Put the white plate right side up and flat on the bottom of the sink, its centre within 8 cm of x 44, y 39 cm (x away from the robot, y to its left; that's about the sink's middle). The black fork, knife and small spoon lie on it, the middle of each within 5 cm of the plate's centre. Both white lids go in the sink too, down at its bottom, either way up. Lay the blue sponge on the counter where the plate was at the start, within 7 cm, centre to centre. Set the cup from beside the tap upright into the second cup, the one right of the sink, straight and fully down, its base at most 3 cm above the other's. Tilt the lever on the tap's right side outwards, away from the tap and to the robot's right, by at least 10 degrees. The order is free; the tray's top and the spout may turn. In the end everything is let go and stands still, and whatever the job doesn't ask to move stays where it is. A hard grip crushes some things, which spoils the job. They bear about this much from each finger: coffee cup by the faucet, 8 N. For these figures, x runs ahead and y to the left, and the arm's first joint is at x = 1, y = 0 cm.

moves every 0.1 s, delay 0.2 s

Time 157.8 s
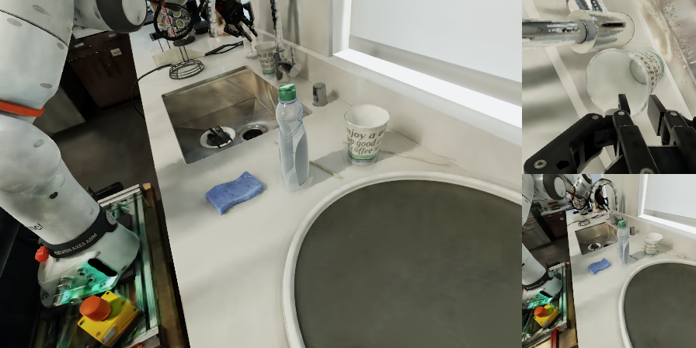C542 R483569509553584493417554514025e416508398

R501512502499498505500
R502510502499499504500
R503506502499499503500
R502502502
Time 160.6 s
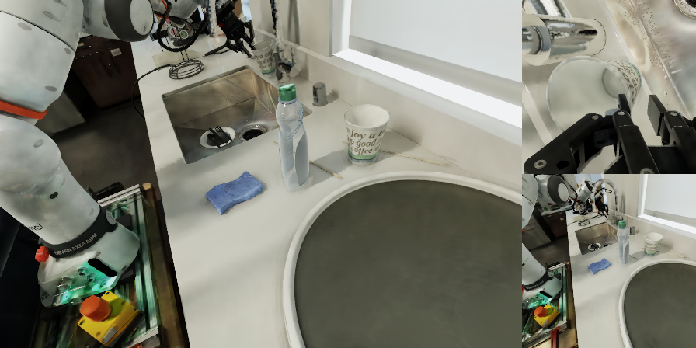C542 R479582508548587490414549514025e417512399

R499498495502500498500
R500499496503500498482
R500500494501500499482
R499504492500500499484
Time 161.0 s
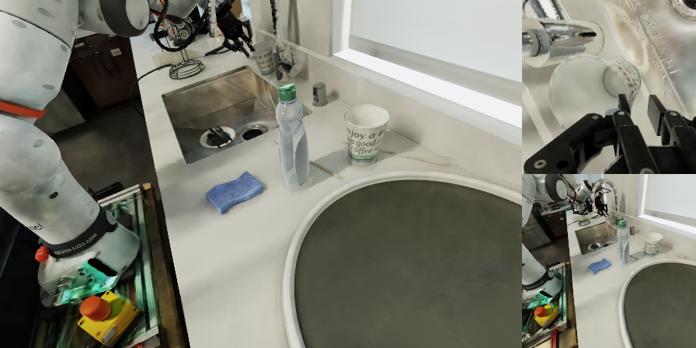C542 R478581508548587491414549515024e416509398

R498508492498500500495
R497510495
R498509498
R499505501
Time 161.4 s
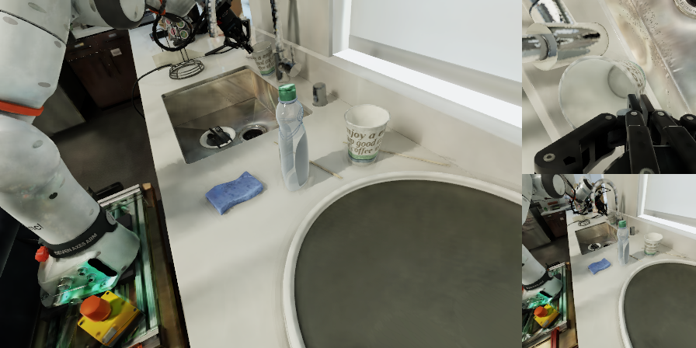C542 R479580506549587491415550516006e417506397

R500501502
R501500503
R501500503
R501500503
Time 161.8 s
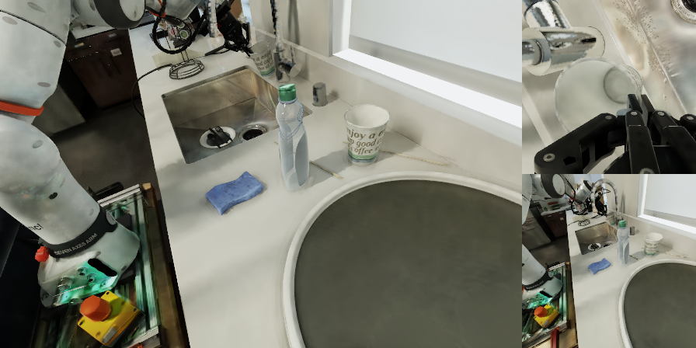C542 R478582506549587491415550515007e416506397

R501500503
R501500503
R501500503500500497500
R501499503500500495500
R500500503499500493500
R498501502499500492500
R497502501498500492500
R497503500498500492500
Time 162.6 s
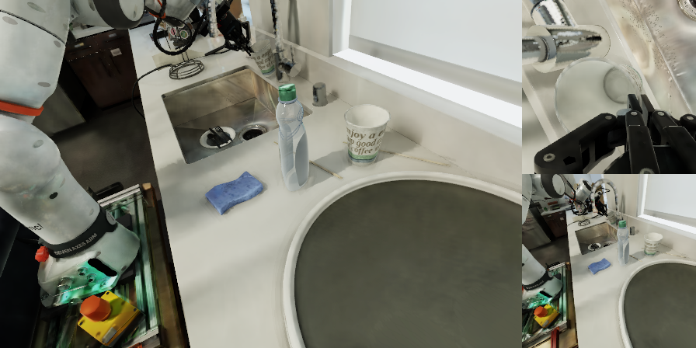C542 R479581506554584491417554514007e416506397

R498502498498501491500
R499502497498501491500
R499502496498501491500
R498502496498501491500
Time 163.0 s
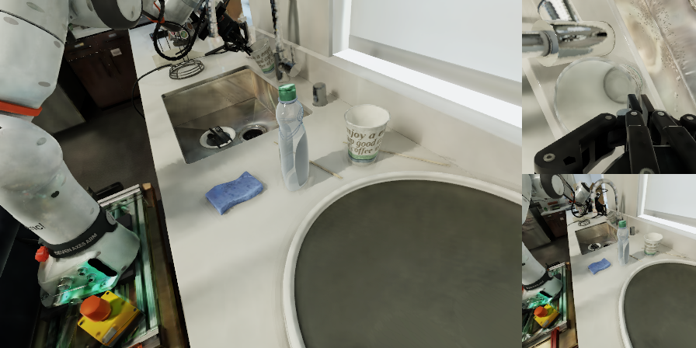C542 R479581507559580490421560513007e414507398

R496496496498501494500
R494491496498501496500
R493486496
R494482495
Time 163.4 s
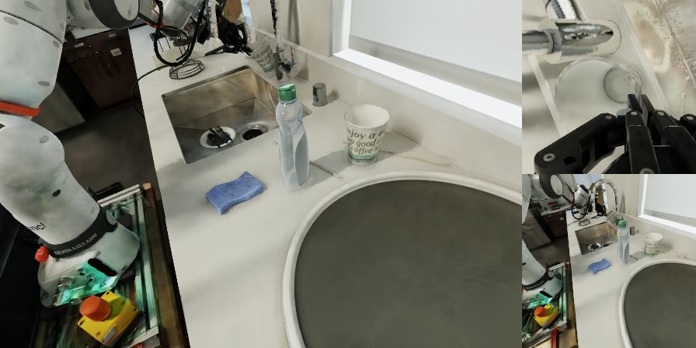C542 R478581508565575490426566512007e412507399

R495483494
R496487494
R497491494
R498495494
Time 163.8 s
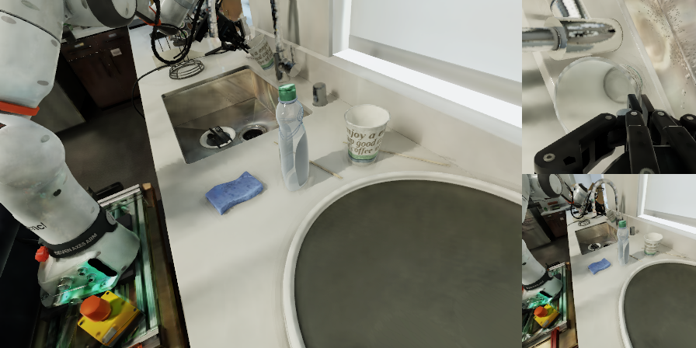C542 R477578508566575490426566513007e411506399

R498496494
R498496494
R498496495
R498496497
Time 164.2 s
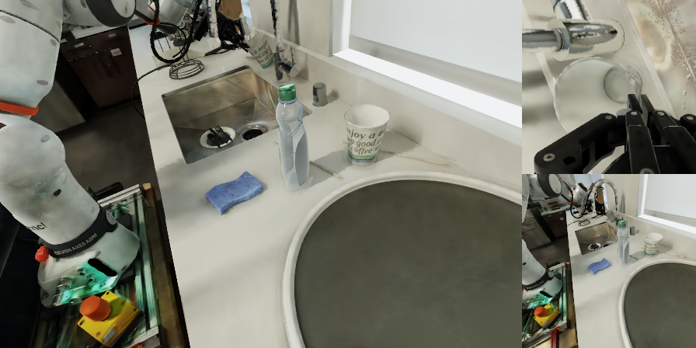C542 R477577508566574489427567513007e410505399

R499497498
hold
hold
hold
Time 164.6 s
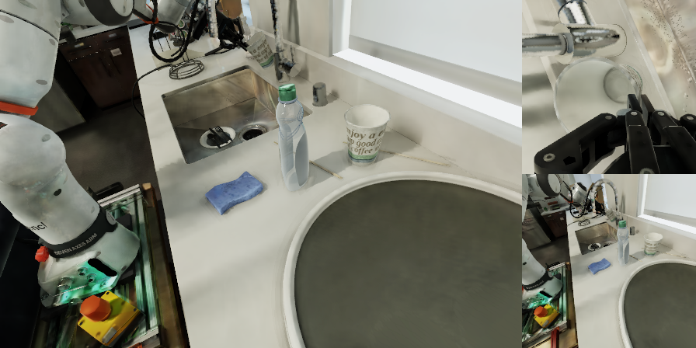C542 R476576507567574488427568512007e410505399

R499502500
R499502500
R499502500
R499502500
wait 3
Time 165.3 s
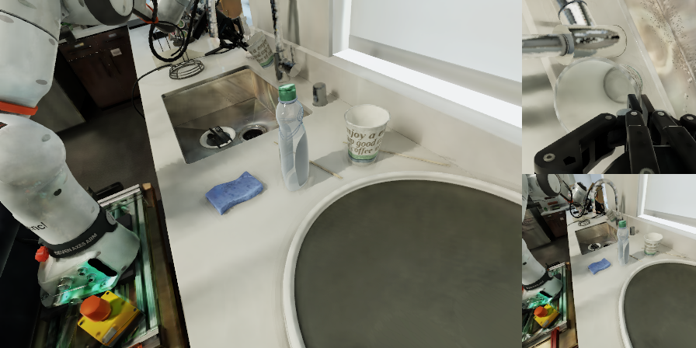C542 R476576507566574488427567513007e410505399

hold
R487504494500500501500
R474507488500501502500
R463509481500502502500
R456508476501503502500
R454507471501504502500
R455507467501504502500
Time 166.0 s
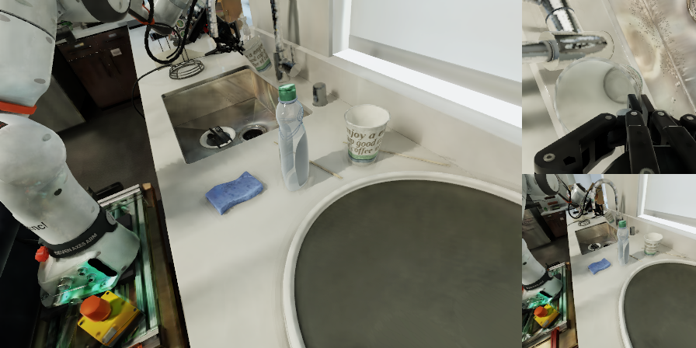C542 R470579505564575487426566513007e408503398

R458507463501504502500
R461507460501504502500
R464507457501504502500
R466507456501504502500
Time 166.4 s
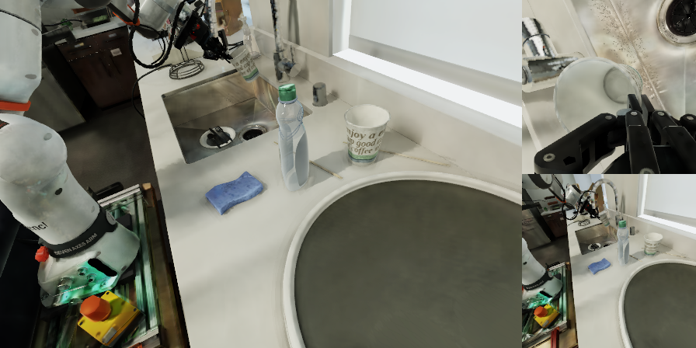C542 R457583497561577484424563515007e405495393

R469508454502504502500
R472508452503503502500
R478507450503503503500
R482506448503503503500
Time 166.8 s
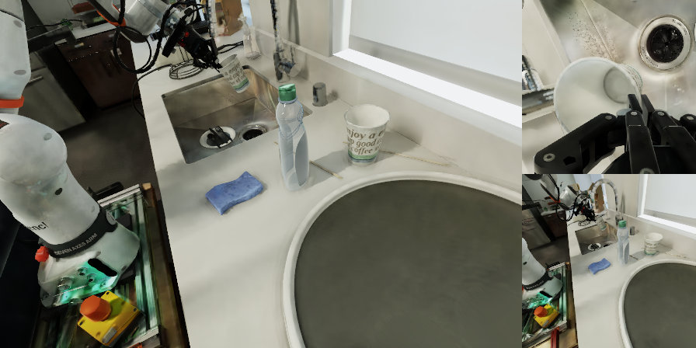C542 R449585486559578480424562517007e403488388

R488504446503503503500
R492504445504503503500
R497502445504503503500
R500501445504503503500
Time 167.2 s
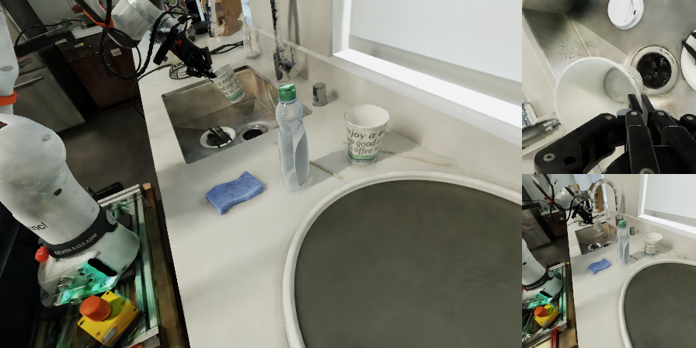C542 R445587473556579477423560520007e402481381

R505498446504503503500
R507496447504503502500
R511495449503503502500
R513493450503502502500
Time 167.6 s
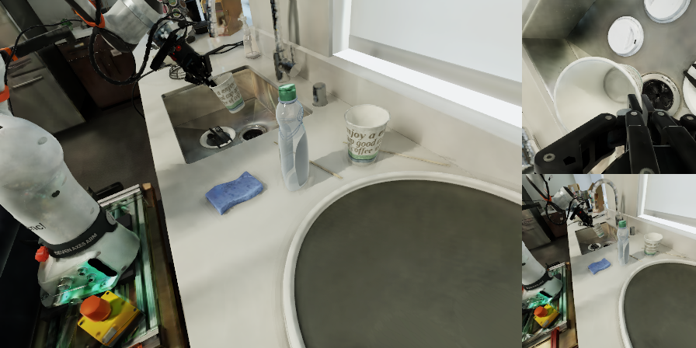C542 R446588458553581476422558523007e401474371

R516492452503502503500
R518490454503501503500
R521488456503501504500
R522486457503501503500
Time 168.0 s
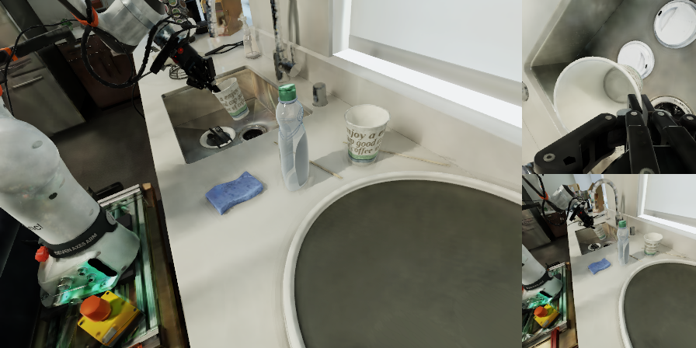C542 R452587444550582474422556527007e399469362

R523484459503500503500
R524483461502500503500
R524482463502500503500
R525481465502500503500
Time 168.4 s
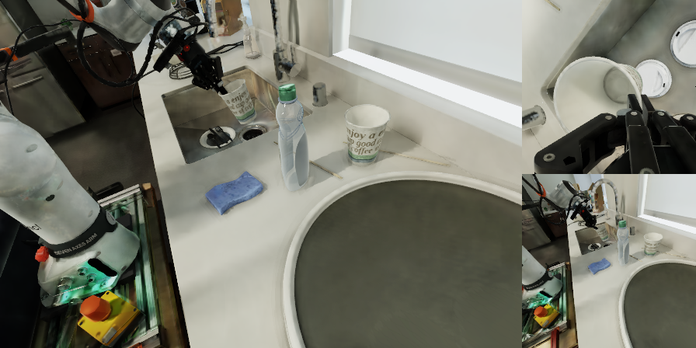C542 R461583431546584472421554531007e397465352

R526479467503500503500
R526478468503500503500
R527476469503500503500
R527476471502500503500
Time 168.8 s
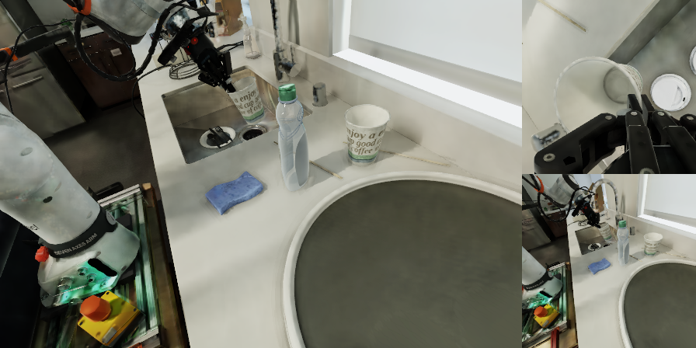C542 R468578422543585471421551533007e395463346

R528475472502500503500
R528475473502501502500
R529474474501501502500
R530472475501501502500
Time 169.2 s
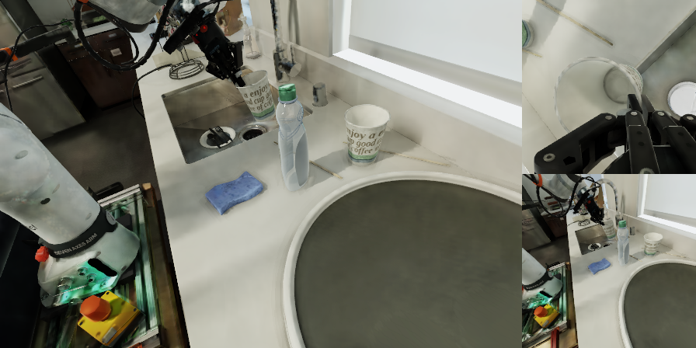C542 R477571413540587471420548536007e393462340

R531471476501501503500
R533469477500502503500
R534469477500502503500
R535469478499502502500
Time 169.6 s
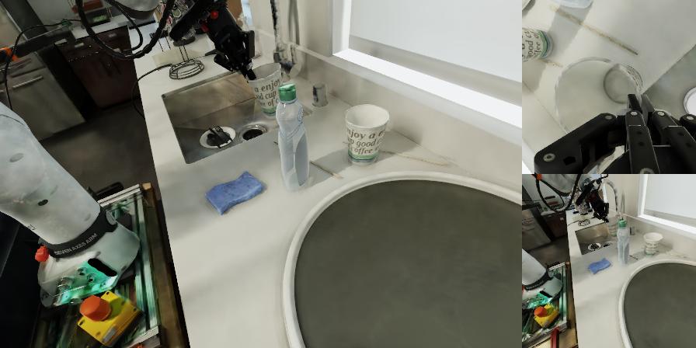C542 R487563404536589472420545540007e392462336

R536470478499502502500
R536471478499502503500
R537473478500502503500
R539474479500502503500
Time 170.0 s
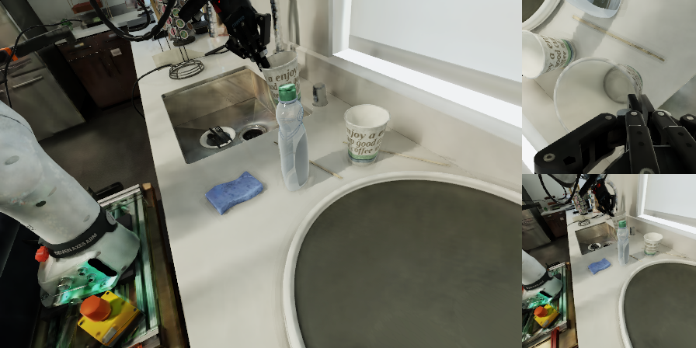C542 R495556397534590471420543542007e392462335

R541477479499502503500
R542480479499502503500
R543483479499502503500
R544485479499502504500
